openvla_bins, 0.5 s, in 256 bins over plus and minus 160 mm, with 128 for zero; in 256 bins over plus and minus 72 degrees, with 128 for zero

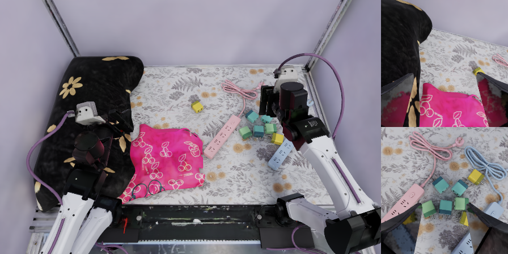R 278 -89 854, 1 -54 84, 100 -6 -5, 59. L -242 -42 805, 1 -84 54, 94 -18 -30, 87. Camera 964, -1 -51 -86

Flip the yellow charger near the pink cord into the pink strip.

56 96 203 99 124 108 172 128 128 128 128 128 128 255
